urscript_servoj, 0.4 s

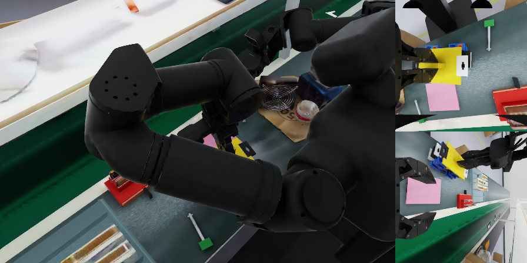R joints -56 -67 69 -111 -50 15 48, 422 -73 153, 1 83 -55, 100 -1 0, 75. L joints 59 143 71 -140 -92 -63 12, 265 78 140, -5 -20 -98, 96 -27 0, 12. Camera -56 497 862, 47 -44 -77, -69 -73 0
servoj([-0.9854, -1.1632, 1.1971, -1.9368, -0.8783, 0.2703, 0.8424]) # right
rq_move(78) # right
servoj([1.0336, 2.4888, 1.2435, -2.4521, -1.6046, -1.1050, 0.2147]) # left
rq_move(226) # left

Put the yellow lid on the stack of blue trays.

rq_move(79) # right
servoj([1.0418, 2.4802, 1.2338, -2.5015, -1.5380, -1.1018, 0.1223]) # left
rq_move(255) # left
